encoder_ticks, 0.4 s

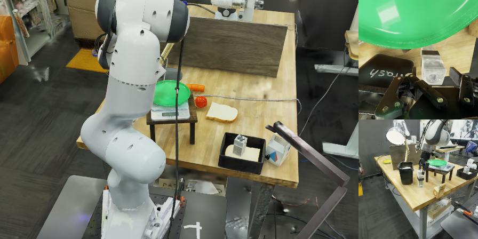R joints -29 20 42 -135 2 158 -65, 523 166 138, 8 25 -97, -95 31 0, 76. Camera -565 -254 1017, 74 14 -66, 19 -98 0
1721,2270,2525,510,2074,3840,1312,76

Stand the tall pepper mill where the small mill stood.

1750,2298,2496,520,2052,3859,1329,76
